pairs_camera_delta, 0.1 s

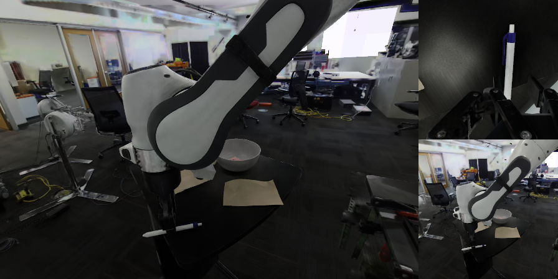R -91 198 465, 5 91 42, 20 40 -89, 40. Camera 401, -5 -91 -42

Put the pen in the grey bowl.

position x=-1 y=+0 z=+1 rotation rx=+0.0 ry=+0.0 rz=+0.1
